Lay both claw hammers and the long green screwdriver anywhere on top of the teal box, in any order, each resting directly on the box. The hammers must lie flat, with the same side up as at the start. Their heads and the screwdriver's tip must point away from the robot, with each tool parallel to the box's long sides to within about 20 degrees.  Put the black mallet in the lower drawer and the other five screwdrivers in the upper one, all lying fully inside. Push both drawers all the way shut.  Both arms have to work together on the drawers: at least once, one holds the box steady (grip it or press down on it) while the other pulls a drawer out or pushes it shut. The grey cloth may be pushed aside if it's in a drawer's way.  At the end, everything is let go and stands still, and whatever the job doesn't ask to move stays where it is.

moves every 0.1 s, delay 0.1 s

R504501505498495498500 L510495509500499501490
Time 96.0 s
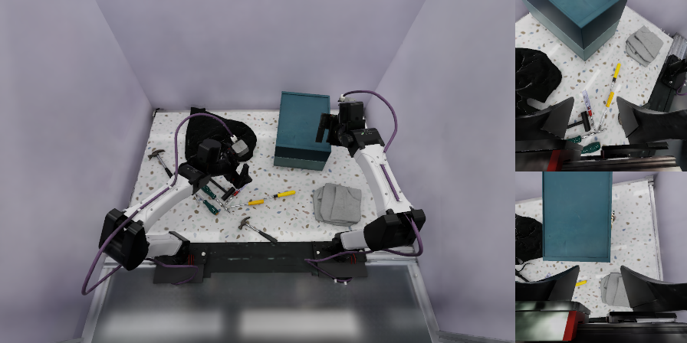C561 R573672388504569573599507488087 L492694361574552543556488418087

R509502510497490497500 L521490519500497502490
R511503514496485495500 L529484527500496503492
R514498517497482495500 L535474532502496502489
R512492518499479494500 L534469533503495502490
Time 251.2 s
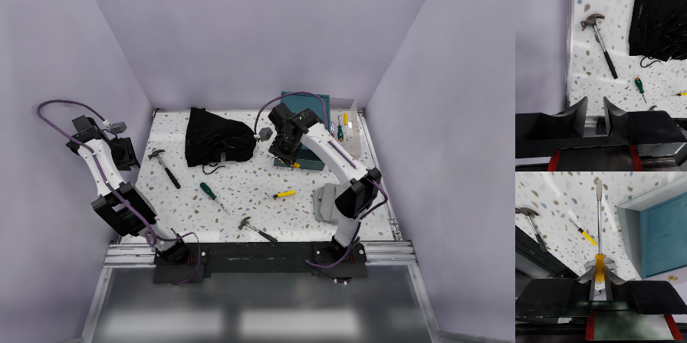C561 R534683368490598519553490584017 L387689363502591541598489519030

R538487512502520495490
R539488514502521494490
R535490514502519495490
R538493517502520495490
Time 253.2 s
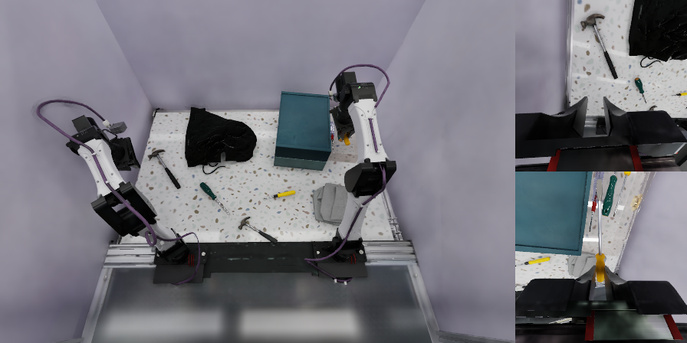C561 R590678394525593527596472509017 L387689363502591541598489519030

R541525533505519497490
R535536527503516497490
R528545522502513497490
R520546517500510498490
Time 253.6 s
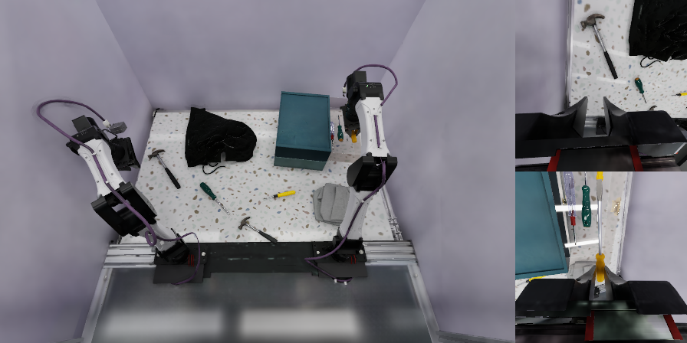C561 R599683400530592526595471494017 L387689363502591541598489519030

R512550513499507498490
R510543513501505498490
R508545510500504498490
R507532508501504498490
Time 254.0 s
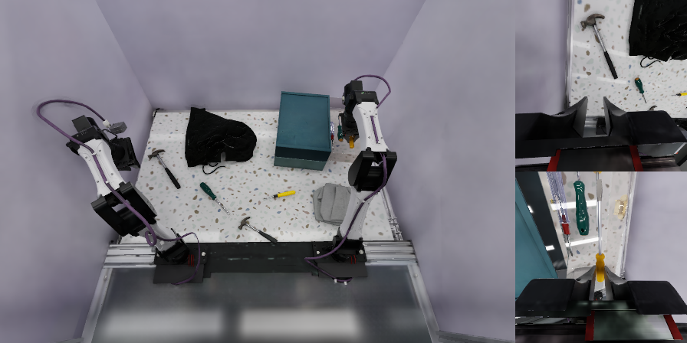C561 R601698401531593520595471491017 L387689363502591541598489519030

R507525508503504498490
R507521507503503498490
R507523504501503498490
R507519503501503498490
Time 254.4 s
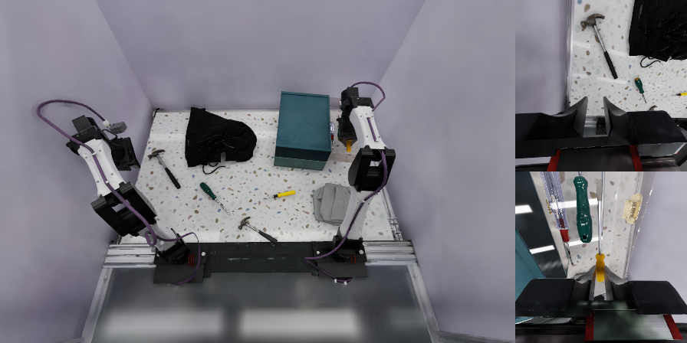C561 R601704402531593520595471491017 L387689363502591541598489519030

R507516504502503498490
R507517502501503498490
R507517501500503498490
R507516501500503498490
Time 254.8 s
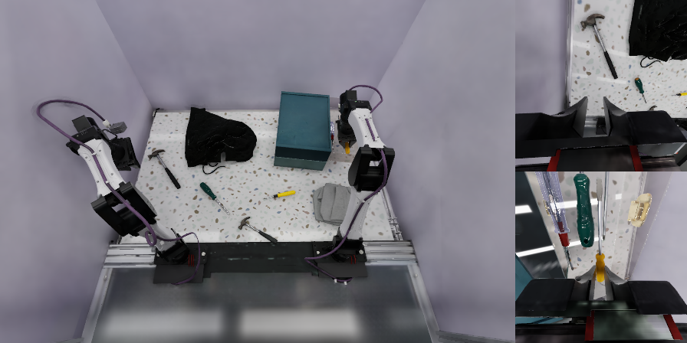C561 R601707402531593520595471490017 L387689363502591541598489519030

R507516501500503498490
R507515500500503498490
R507513499500503498490
R507510499500503498490
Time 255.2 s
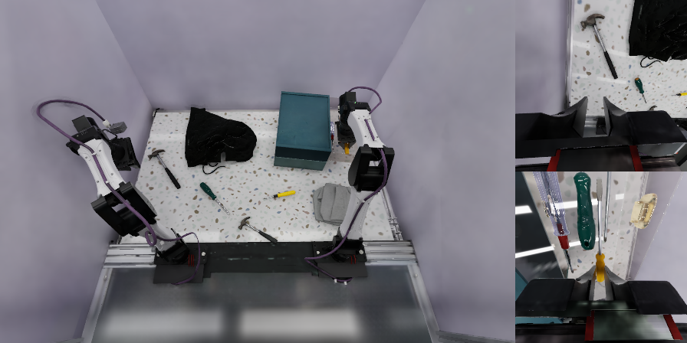C561 R601709403531593521595471490017 L387689363502591541598489519030

R507509499500503498490
R507508499500503498490
R507508499500503498490
R506507499500502498490
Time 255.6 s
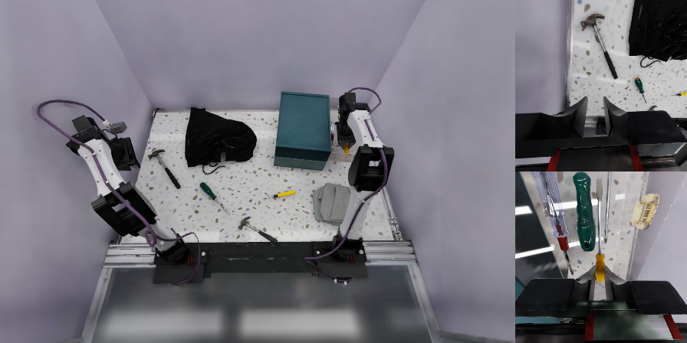C561 R602710402531593520595471489017 L387689363502591541598489519030

R505504500
R503502501
hold
hold
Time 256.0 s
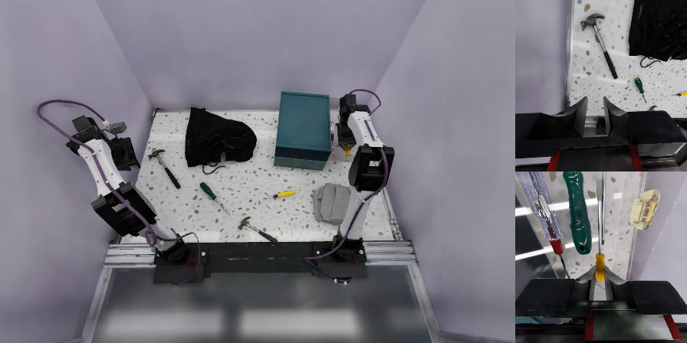C561 R603711403533592521594469488017 L387689363502591541598489519030

hold
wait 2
R499500499499500500514 L514506497498506503500
R499500499499500500511 L527512495496512506500
R499500499499500500511 L528513495496513506500
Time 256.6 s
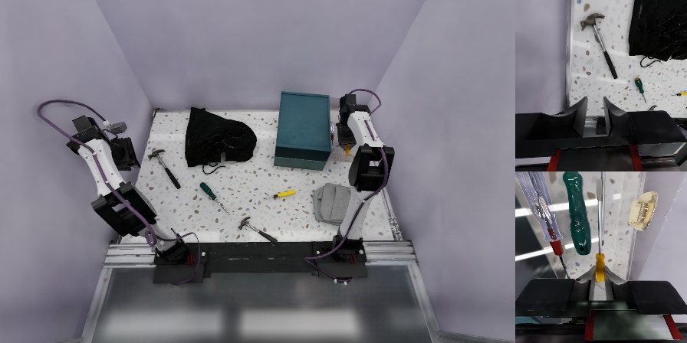C561 R604711403533592521594469488027 L390691362504592539598489516030

R499485497 L528510494496515508500
R498471494 L522508495497514510500
R498460493 L522511494497514510500
R498452492 L526513493496516510505
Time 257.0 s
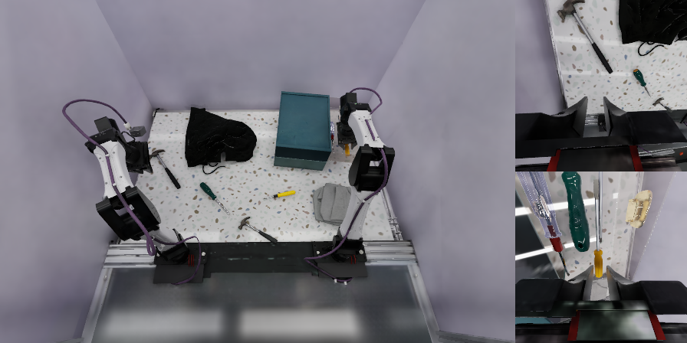C561 R604706403533592521594469488028 L400695361505594534600494502030

R497450488 L526512494496517510505
R497453486 L523512494496516509500
R491459477494494503500 L527514494496518509500
R484468469489489504500 L531516492495519510500
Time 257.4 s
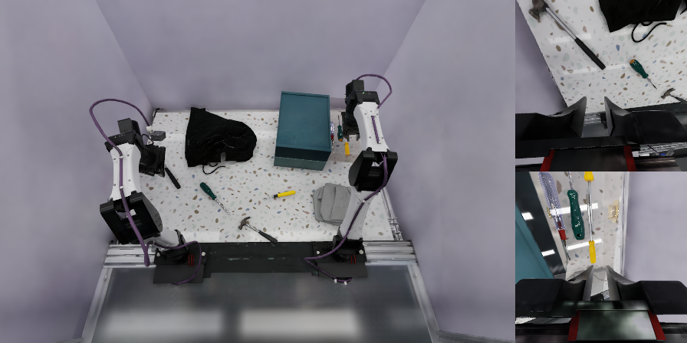C561 R604692402533591525594469486028 L408698359505596529599499487035

R484482470487488504500 L524513493496515509500
R478489469487483506500 L525512494496517508500
R474494469488479508500 L525513494496517508500
R475497474490480507500 L520512494497514507500
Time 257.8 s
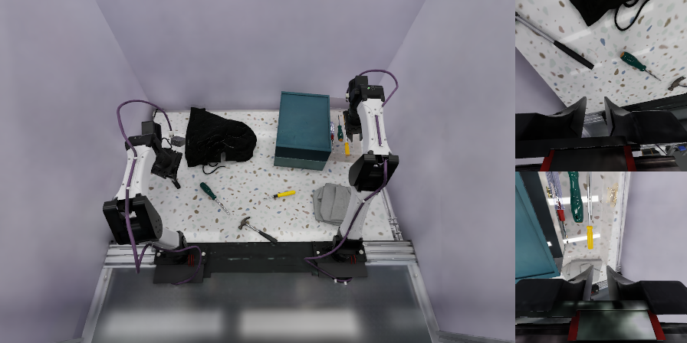C561 R602686394530594518596471497028 L419703357504597522594504467035

R470497471490477509500 L513508495499530511500
R469499472490475509500 L500503498502544514500
R465503468489471511500 L494500499503559517500
R463505468489469512500 L495499500503568519500
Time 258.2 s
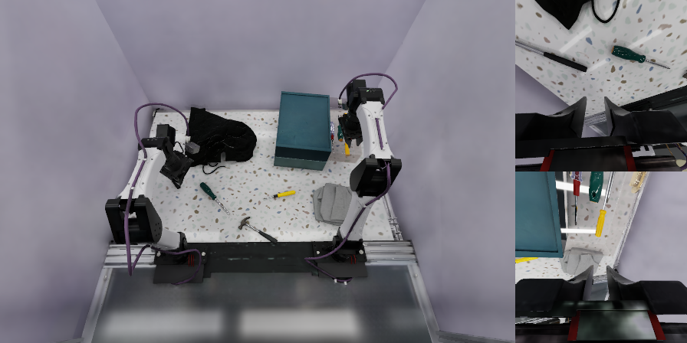C561 R595686386521597514596477517028 L423705356502598520578511438035

R461506471491469513500 L496499501503573519500
R461507473492469513500 L496499501502575520500
R460510476492468513500 L496500502502576520500
R459512479493468514500 L497500502502577520500
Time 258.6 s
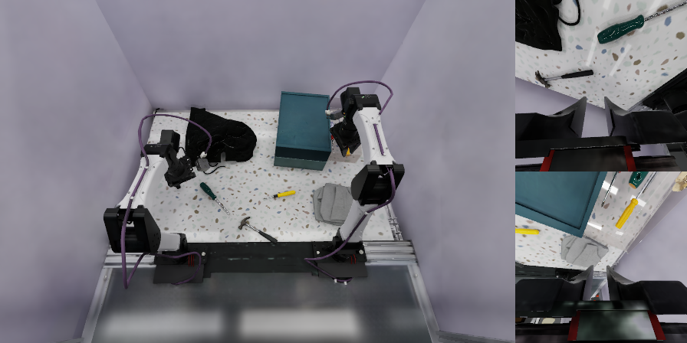C561 R587688377510599509590487542028 L422705356501598521520520404035

R460513483495469514505 L512506499499563516500
R462513485497471514505 L526513497496549512500
R467510489498476513500 L530515496495534509500
R467509491499476513500 L532519493493526507500
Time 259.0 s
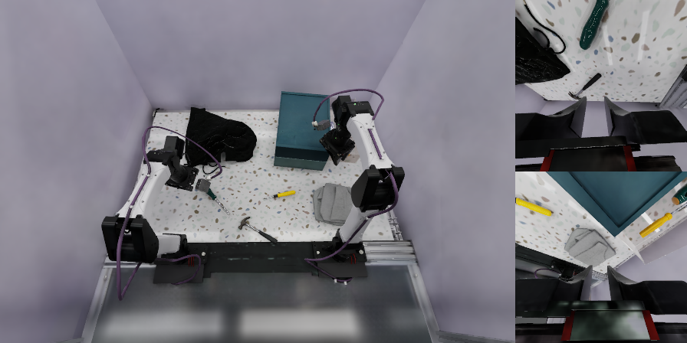C561 R578692371500600504578498563032 L429706357502598520465519408035

R466510492500476514500 L531521492492521507500
R468511491499478513500 L528521492492517506500
R466512490500477513500 L530522491492517505505
R464512491500476514500 L530522490492517505505
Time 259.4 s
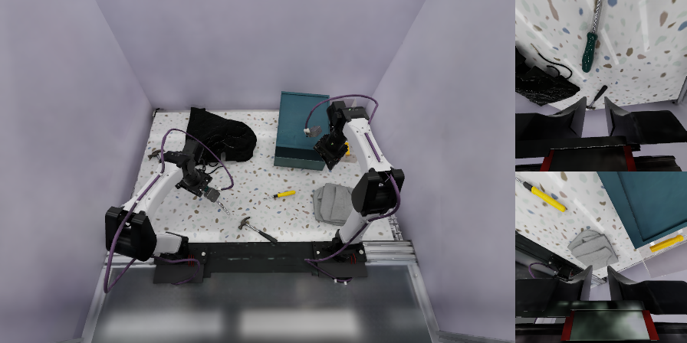C561 R572695369492600502566504575032 L439711356502599514447513416036

R466511492500478513500 L527520490492516505500
R464511492501477514500 L530522489491517505500
R464513492501477515500 L531523489491518505500
R466512491501479515500 L528520490492516504500
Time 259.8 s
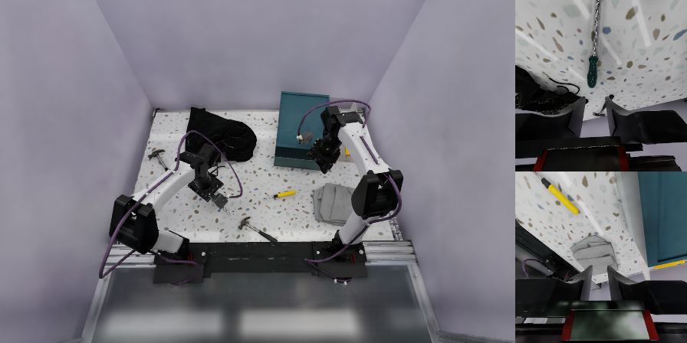C561 R565699366484599500552509585032 L449716354501600507433505426039

R463513491502477516500 L518513494495511502500
R459514491503475518500 L507505497497506501500
R455517489503472519500 L502501498499503500500
R452517488504471520500 L501501498498503501500
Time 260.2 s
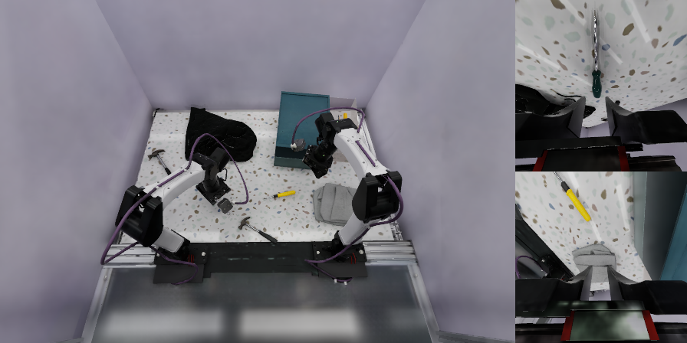C561 R559703363476597497537512592032 L454719353500600503427502431039

R451517489505471521505 L501501497
R451517489506471522505 L500501497
R453515490507472522505 L500501497
R457512491507475521500 L500501497
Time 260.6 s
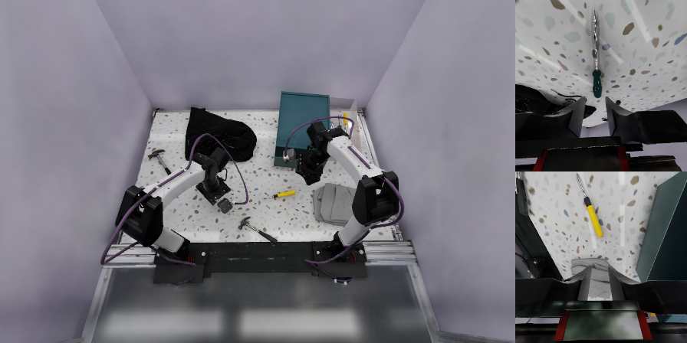C561 R548710359464593492509512599037 L454719353500600503426502433039

R461509492506478519500 L500500498
R468503494505484516500
R471502494504486515500
R473501493503487514500
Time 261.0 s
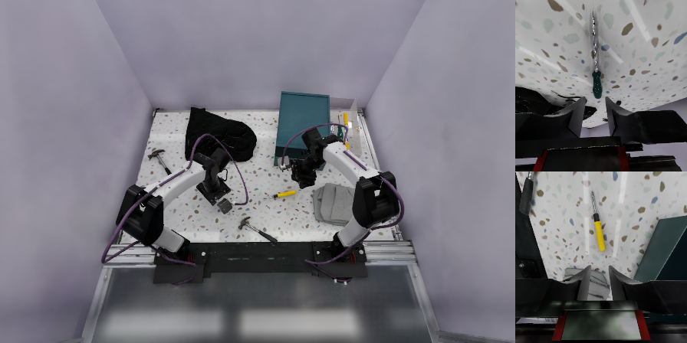C561 R542713358456589492494506600037 L454719353499600503425501433039

R474502492502488513500
R475502491501488512500
R476502490501489512500
R477502490501489511500
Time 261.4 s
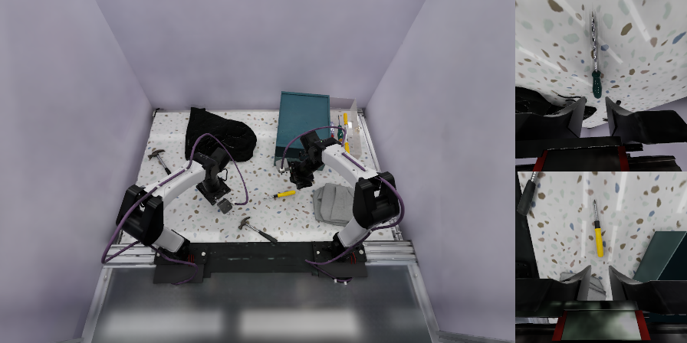C561 R540715357453588492488503599037 L454719352499600502425501433039

R477502489501489511500
R479499491500490510500
R481498491500492510500
R484497492499494509500
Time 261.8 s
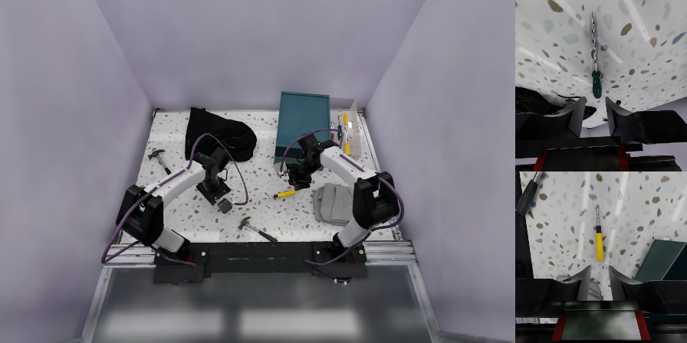C561 R537716356450586491482500598037 L454719352499600502425501433039

R485497492498494508500
R486497491498495508500
R486496491498495507500
R488497492498495507500
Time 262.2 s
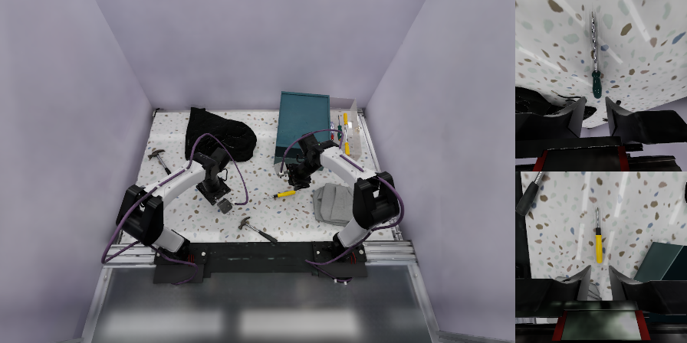C561 R536716356448585490481500598037 L454719352499600502425501433039

R491497493498497505500
R495498495498498503500
R498500497
R499500498
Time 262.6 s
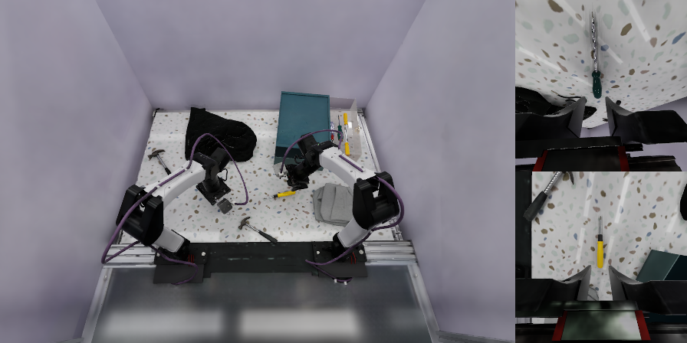C561 R534715355444582488478499597037 L454719352499600502425501433039

R501501498
R501501499
R502501499
hold
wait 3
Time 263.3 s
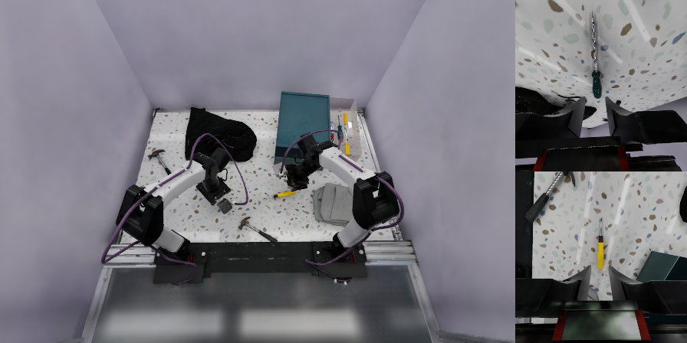C561 R533715354444582487477500597037 L454719352499600502425501433039

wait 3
R497515501 L501514500500499499500
R494526501 L502526501
R493534499 L502534500
R494529502 L500531497
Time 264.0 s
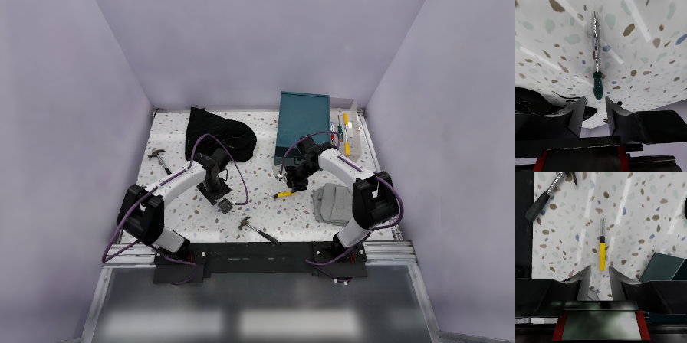C561 R533719352445582485476501597037 L455723353500600502425501433039

R494525506502503500500 L500527498
R494520508503503500500 L501523499501498500500
R494521507502503500500 L500524498
R495520506 L499524496
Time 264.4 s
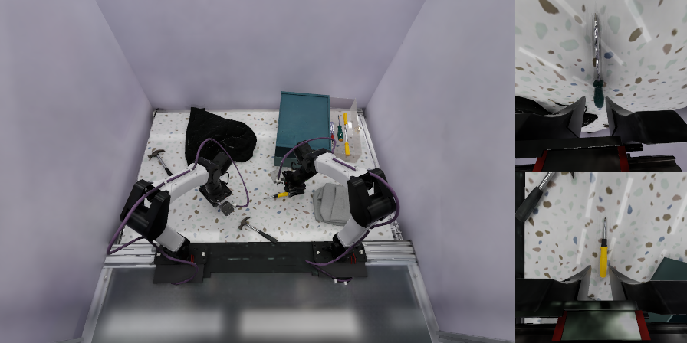C561 R531724352444582486476501597037 L455728353500600502426501433039

R497519506 L499520496
R497517505 L499517496
R497516504 L498517496
R497516504 L497517495
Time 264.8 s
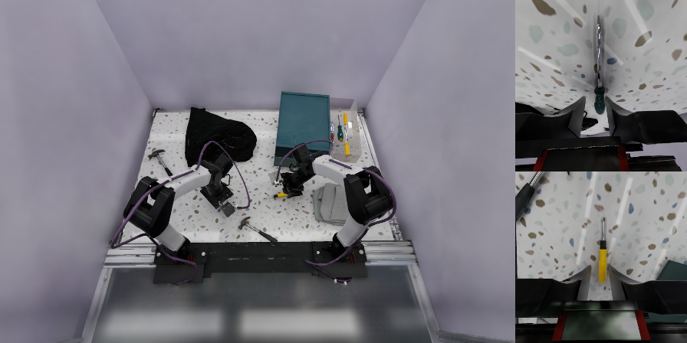C561 R530728353444582486477500597037 L455732353500600502426501433039

R498516503 L498518495
R499513503 L498516496
R500510503 L498512495
R500507503 L497509495
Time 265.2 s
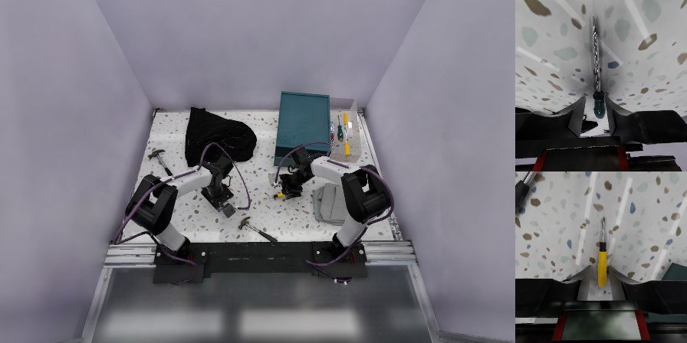C561 R529731353444582486477500597037 L456735354500600502426501432039

R500507503 L497508494
R501507502 L497508494
R501507502 L497508494
R501507502 L497507494
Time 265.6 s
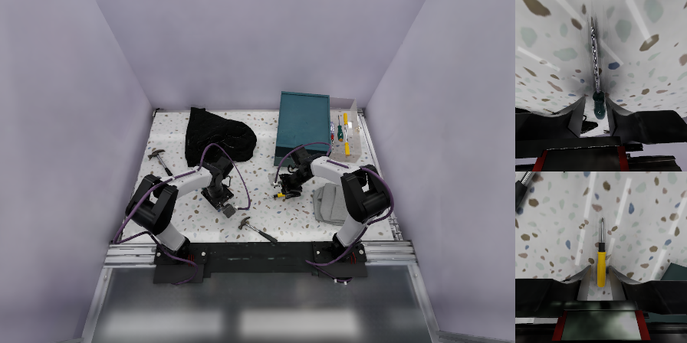C561 R529731353444582487477500597037 L455736353500600502426501432039

R501505501 L498504496
R500502501 L498502498
L498502498
L499502498
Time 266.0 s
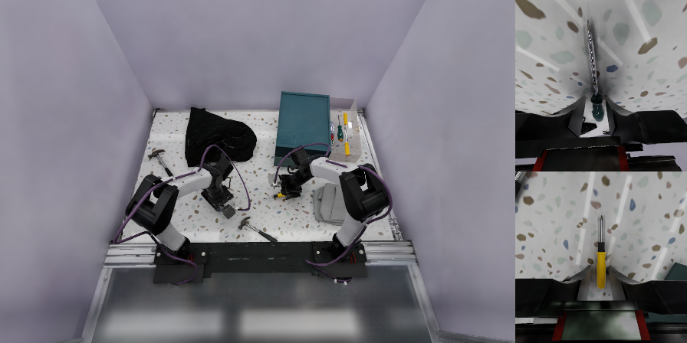C561 R529733353445582488478500598037 L455736353499600502427501432039

L499502497
L499502498
L499502498
L498502498
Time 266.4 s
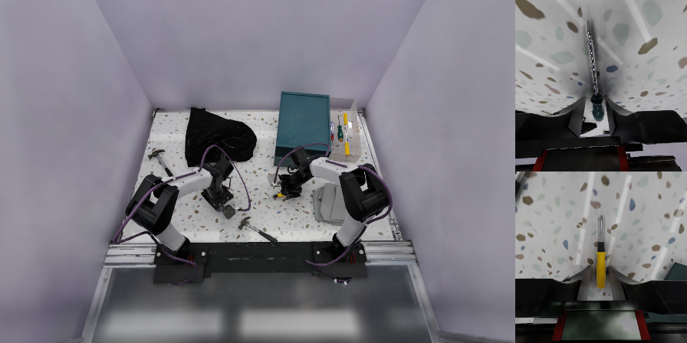C561 R529733353445582488478500598037 L455736353499600503427501432039

L499502498
L499502498
L499502498
R500499500500500500463 L499502498499499500461
R500499500500500500463 L499502498499499500461
R500499500500500500475 L502501500500500498474
R500499500500500500485 L502502500499501498479
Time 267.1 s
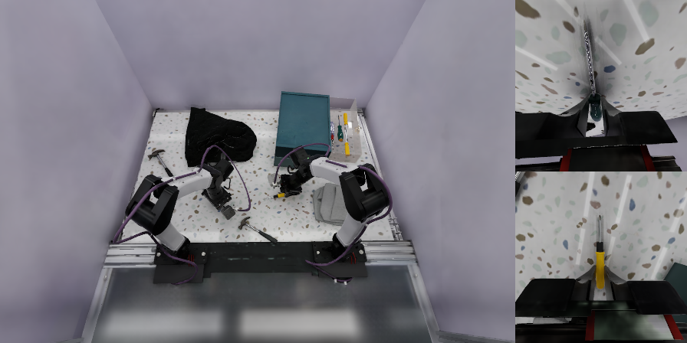C561 R529733353445582488478500598017 L454736352498600502427500431022

R500499500500500500485 L501502500499501498479
R500499500500500500484 L502501500499501498479
R502493500 L501495500
R504486501 L502488500
R507472502 L501474500
R510457505 L502459500
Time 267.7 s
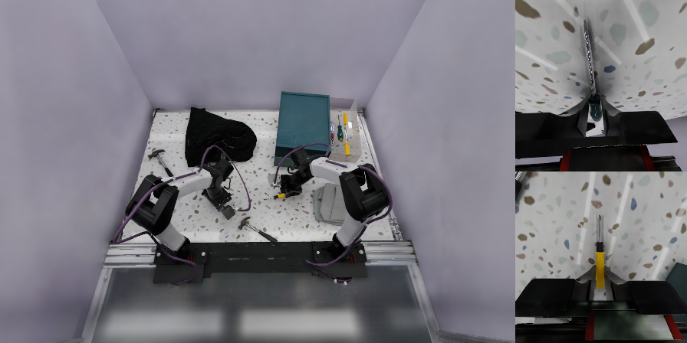C561 R530732352446583485478503598017 L454736352498600502427500431022

R511443508503500502490 L502444501
R515438508503500502490 L502433504502501498490
R513455503 L500446502
R510474497 L497465498
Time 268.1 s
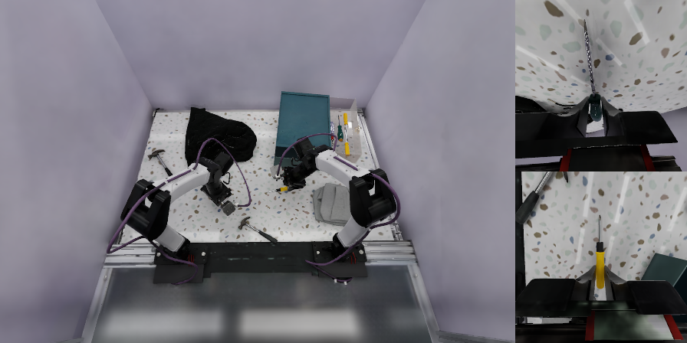C561 R532716356444582490480498598017 L456723354500600503427502431022

R506490493 L495481495
R504494495 L496485498
R502493500 L499485501
R502493501 L500485503
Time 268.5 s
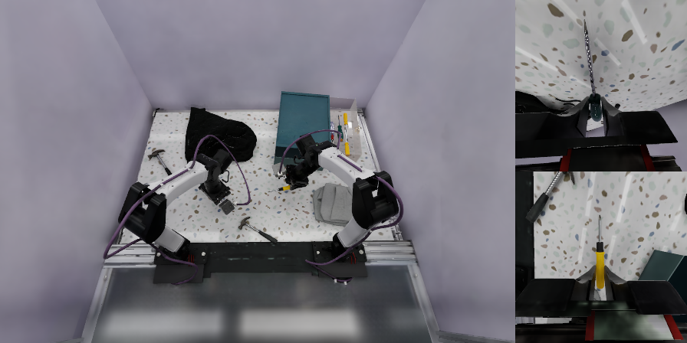C561 R533715354446583486479502598017 L455722351498600500427499431022

R501493502 L501486504503500499490
R500493503502500502490 L501488505503500498490
R498493503502500502490 L500493503
R497495502 L500497502
